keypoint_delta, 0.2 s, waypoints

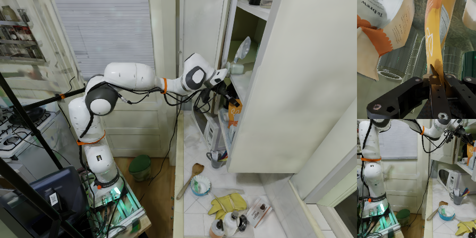R 305 507 739, 74 65 -18, 3 24 97, 3. Camera 1025, 0 63 77, 100 0 0

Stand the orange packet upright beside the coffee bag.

R498503501500503504500501495
